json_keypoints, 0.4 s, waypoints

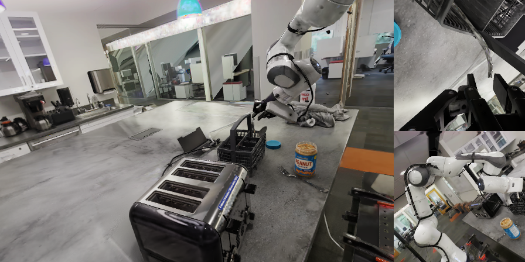R 612 -312 182, 73 -18 -66, 63 55 54, 29. Camera 222 571 502, 62 -70 -35, -77 -62 -14
{"arm": {"points": [525.2, -290.9, 261.3, 597.1, -325.4, 168.4, 627.8, -298.4, 195.0]}}

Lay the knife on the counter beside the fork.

{"arm": {"points": [530.9, -286.6, 253.2, 605.8, -319.6, 162.9, 632.3, -296.1, 186.3]}}
